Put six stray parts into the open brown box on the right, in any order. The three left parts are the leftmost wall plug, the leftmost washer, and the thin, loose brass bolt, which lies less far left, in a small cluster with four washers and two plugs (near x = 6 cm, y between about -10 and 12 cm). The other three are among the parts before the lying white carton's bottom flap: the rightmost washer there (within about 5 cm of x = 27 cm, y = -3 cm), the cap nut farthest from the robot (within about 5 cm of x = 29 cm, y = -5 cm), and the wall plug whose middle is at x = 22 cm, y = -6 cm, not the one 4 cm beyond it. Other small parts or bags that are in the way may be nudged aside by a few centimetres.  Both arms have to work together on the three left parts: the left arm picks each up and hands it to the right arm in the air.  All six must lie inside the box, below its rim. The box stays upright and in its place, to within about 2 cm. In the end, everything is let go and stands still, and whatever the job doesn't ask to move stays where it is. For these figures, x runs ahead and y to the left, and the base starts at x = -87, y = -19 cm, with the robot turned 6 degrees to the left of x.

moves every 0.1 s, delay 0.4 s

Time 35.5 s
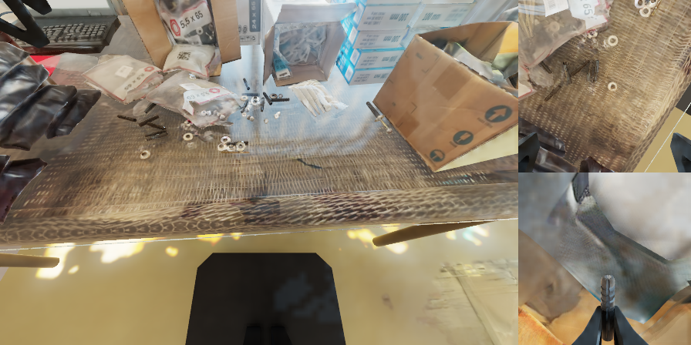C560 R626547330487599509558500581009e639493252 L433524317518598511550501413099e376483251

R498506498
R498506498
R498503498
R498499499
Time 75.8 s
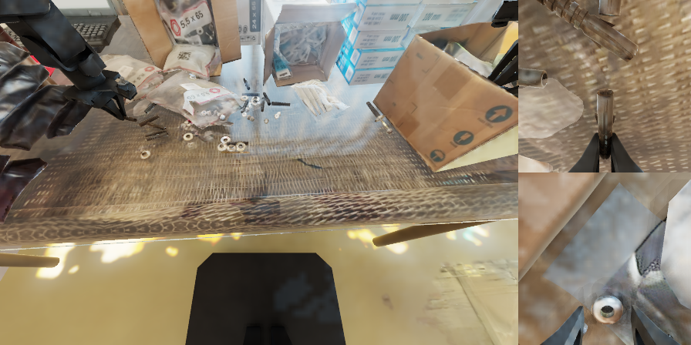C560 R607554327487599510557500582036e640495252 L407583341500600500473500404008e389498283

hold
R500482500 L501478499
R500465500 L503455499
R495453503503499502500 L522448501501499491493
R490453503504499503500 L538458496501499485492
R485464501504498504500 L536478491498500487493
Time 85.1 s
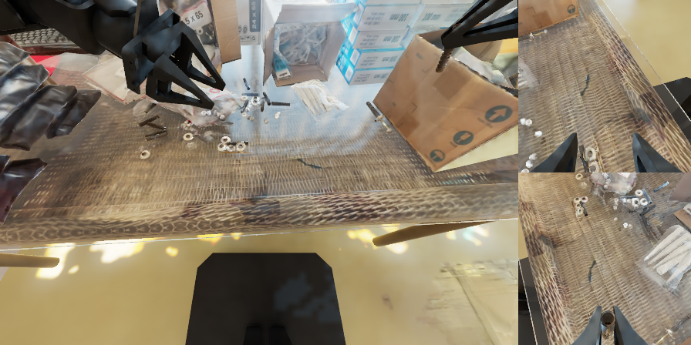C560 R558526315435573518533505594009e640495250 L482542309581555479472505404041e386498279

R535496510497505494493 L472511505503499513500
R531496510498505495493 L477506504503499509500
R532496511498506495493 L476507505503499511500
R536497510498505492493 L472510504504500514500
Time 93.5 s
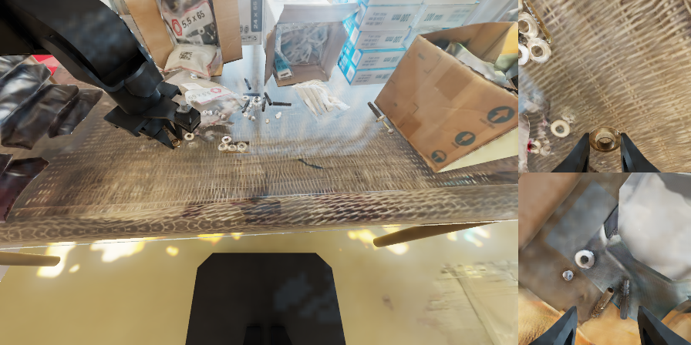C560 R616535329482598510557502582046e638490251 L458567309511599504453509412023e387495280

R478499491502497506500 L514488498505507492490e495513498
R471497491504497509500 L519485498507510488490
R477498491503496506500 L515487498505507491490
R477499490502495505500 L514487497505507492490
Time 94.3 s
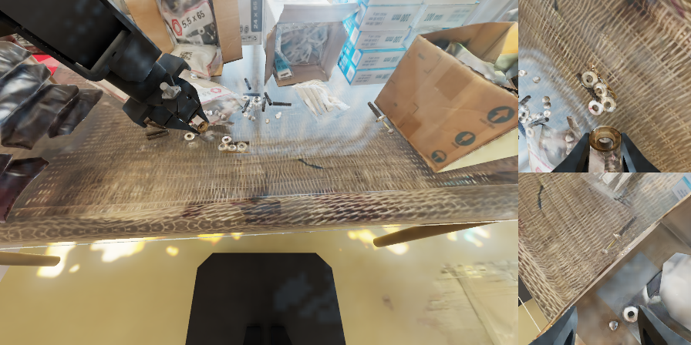C560 R594529325462591516549504587046e640490247 L474558309543589514440540430023e384504279

R478502490502496505500 L517487496505508491490
R478505490501496505500 L517487496505508492490
R471503491502496508500 L522484497507511489490
R479504490502496504500 L517488496505508492490
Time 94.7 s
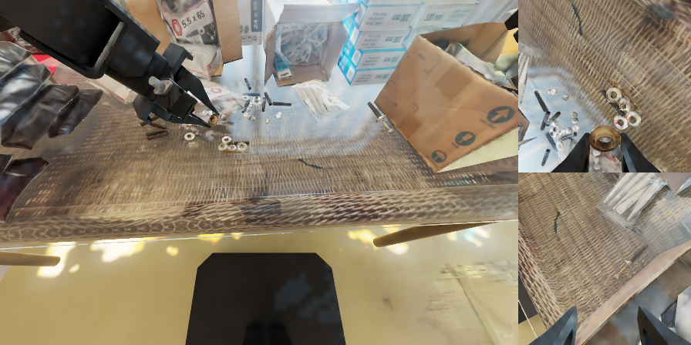C560 R585527323453586519545505589046e640491246 L479554310554583515439551439023e383508279

R477504490502496504500e502507502 L517488495505508491490
R470502492503496508500 L522483496507511488490
R477504490501496505500 L516488495504508492490
R477503490501496505500 L517488495505508492490
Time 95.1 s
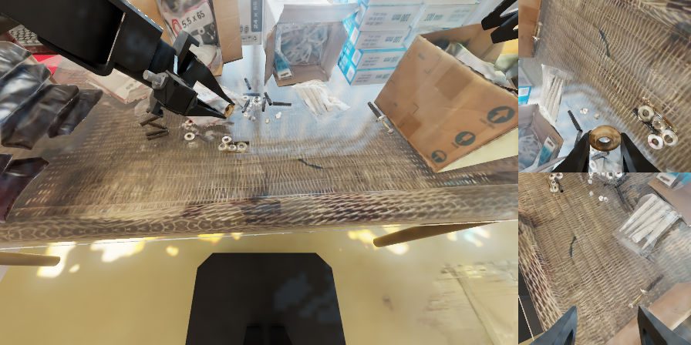C560 R573526320443579521540505591046e640492246 L486550310567573514441564451023e384514281

R469500492503496508500 L521484497508510488490
R478505491502496504500 L516489495505508492490e506516507
R475505490502495504500 L516489494505508492490e508516508
R468501491503495508500 L522482496507511488490
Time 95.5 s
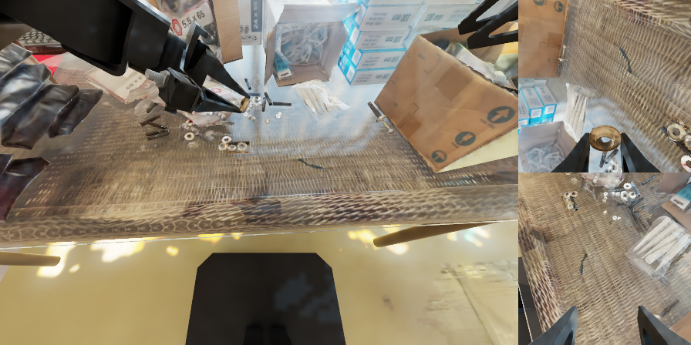C560 R563525317434572521535505593046e640493247 L493545310578562510446575462023e386519283

R475504490501495504500 L516488495504508492490
R474505489501495503500 L516488498505507492490
R469501492503496507500 L519484500507509488490
R475504490502495504500e497505513 L515488499503507492490
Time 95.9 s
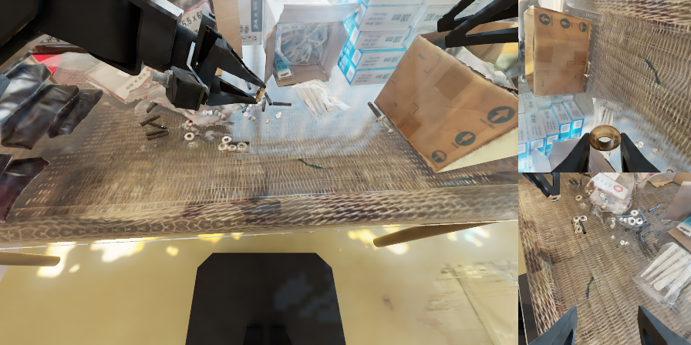C560 R553525316426563522532504595046e640494248 L500541310587549505453585475023e388525285

R474505488502494504500e497506515 L515490500503507492490
R468501491503495508500 L519483502507509488490
R476503490501495504500 L515490502504506492490
R474504488502494504500 L515489500504507492490
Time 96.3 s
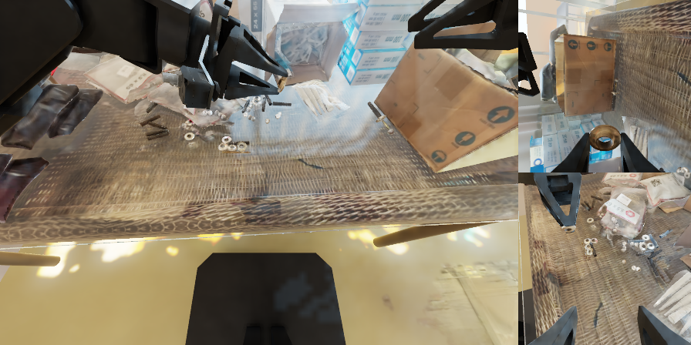C560 R543524313420556521527503596046e639493253 L508537309593537497463592487023e392530288

R471501491503496508500 L516485502506508490490
R475505489501495504500 L514489503503505492490
R479509492500496500500 L507494501501502497490
R482509500 L500497502
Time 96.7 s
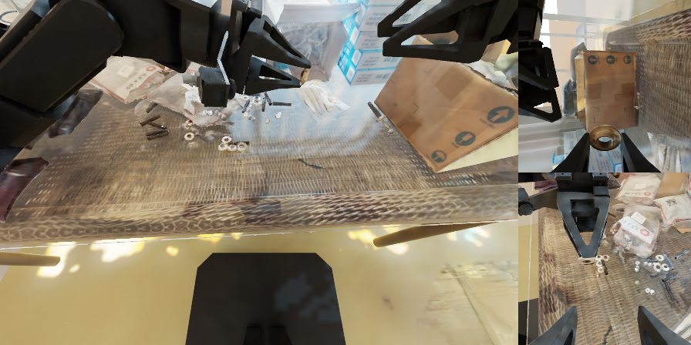C560 R533524311414547519522501598046e637494258 L514533308596526488474596497023e397535292

R482511499 L498496503
R484511497e492505518 L498496503
R488510498e494506514 L498496503
R489507499 L498496503
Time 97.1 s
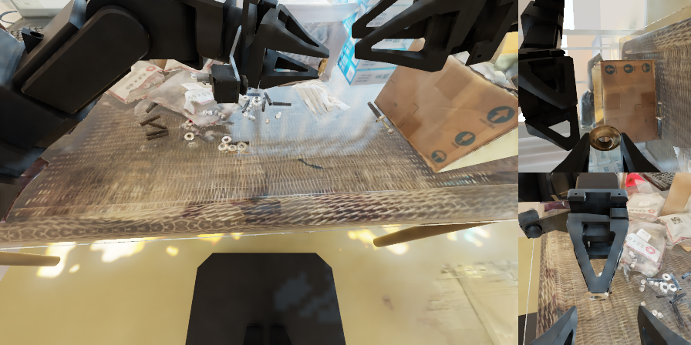C560 R525524309411541518520500598046e634494264 L519530308597518482482598501023e400537295

R490505499 L499497502
R491505499 L499497501
R492507499 L500498501
R491507498
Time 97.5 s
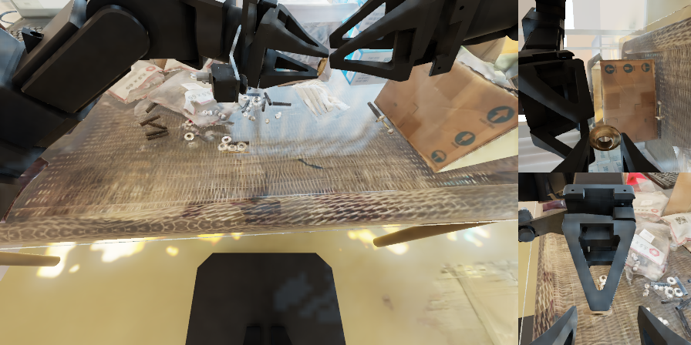C560 R520527310411542518519500598046e632495269 L519530309597518482482598501023e400537295

R493506497
R496505497
R498504498
R499504498
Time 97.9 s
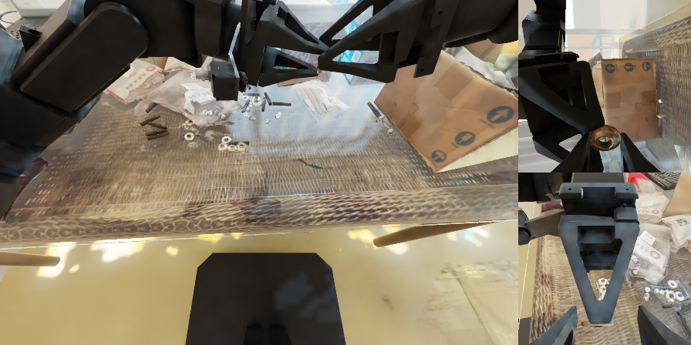C560 R517528311411542518519500598046e630495272 L519530309597518483482598502023e400537295

R498504498
R498504498
R498503498
R499502499
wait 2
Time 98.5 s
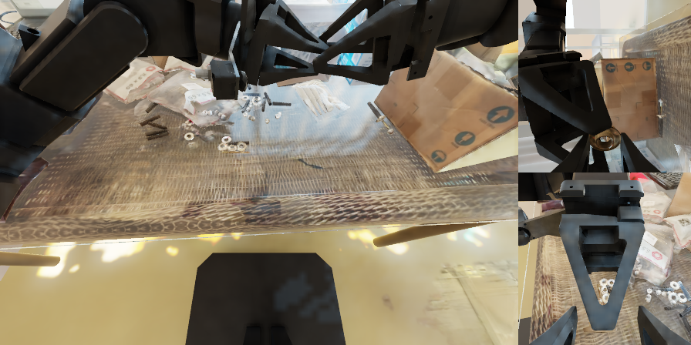C560 R516528310411542517519500598046e629495273 L519529309597518483482598502023e400537295

R503502498
R505503497
R507504497
R507503499
R506503500
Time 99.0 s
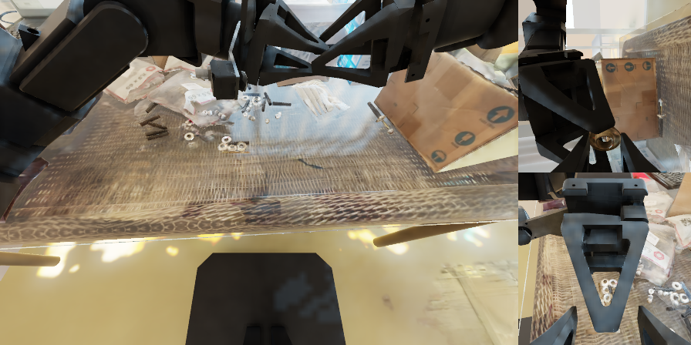C560 R515529310411542517518500598046e629495274 L519529309597518483482598502023e400537295

R504502500
R504502501
R504502501
R504502502
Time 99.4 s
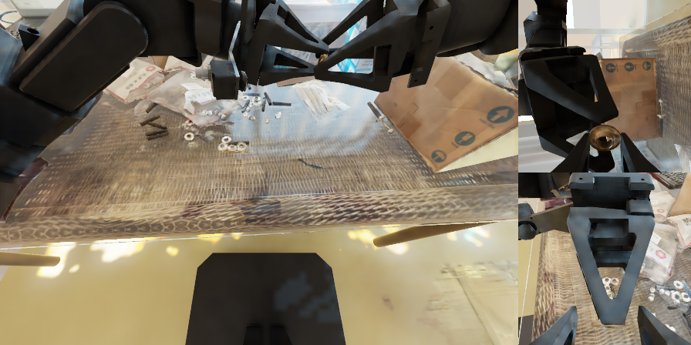C560 R516530309411542516517499598046e630496273 L519529309597518483482598502023e400537295

R503501501
hold
hold
hold
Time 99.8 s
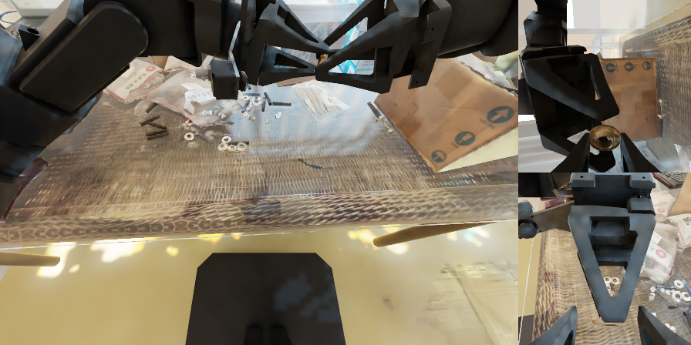C560 R517530309411542516518500598046e630496273 L519529309597518483482598502023e400537295

hold
R500500500500500500460
R500500500500500500460
R500500500500500500470
R500500500500500500479
R500500500500500500479
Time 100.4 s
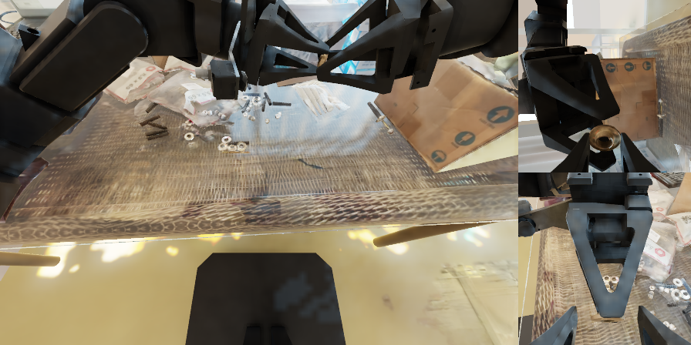C560 R517530309411542516518500598038e630496272 L519529309597518483482598502023e400537295

R500500500500500500479
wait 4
L500500500500500500516
L500500500500500500516
L500500500500500500514
hold
hold
